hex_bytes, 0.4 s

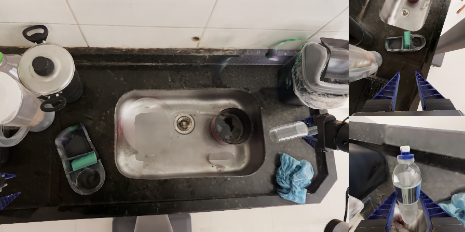R 554 796 116, -14 94 32, 20 35 -92, 57. L -337 667 -59, 45 88 19, 38 0 -92, 44. Camera 1004, 11 98 19, 99 -11 0

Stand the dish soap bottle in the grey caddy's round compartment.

4DD736656A1D81B3ECB587FC7FF7FF800800800916
